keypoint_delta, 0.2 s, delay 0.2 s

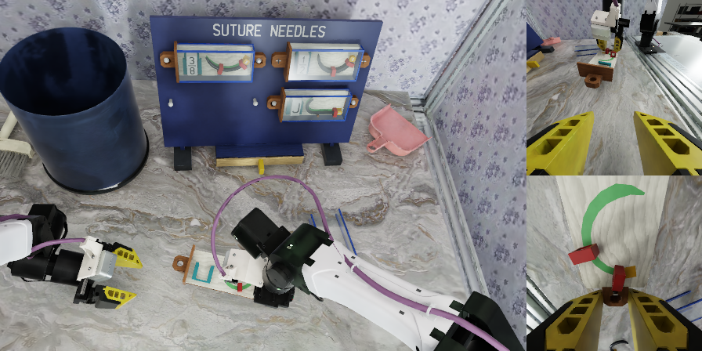R 99 779 227, -3 99 12, 20 -11 97, 28. L -156 770 224, 94 35 -6, -6 -2 -100, 48. Camera 841, 9 85 51, 99 -11 0

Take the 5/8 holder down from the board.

R509503487513496489507506461 L500500500500500504500500496
